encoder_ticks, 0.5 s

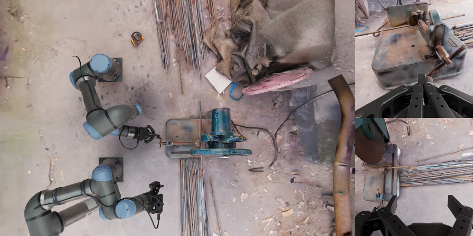R joints -73 -55 -112 -78 82 16, 374 -395 545, 45 -2 -89, -3 -100 1, 87. L joints -150 -145 -129 54 133 -30, 308 -111 104, 87 -15 -47, -17 -99 0, 0. Camera 502 -28 2009, -3 2 -100, 100 -1 -3
1215,1426,773,1164,2977,2229,87,342,396,582,2664,3557,1702,0

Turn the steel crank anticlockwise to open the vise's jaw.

1215,1426,773,1164,2977,2229,87,288,337,727,2544,3596,1653,0
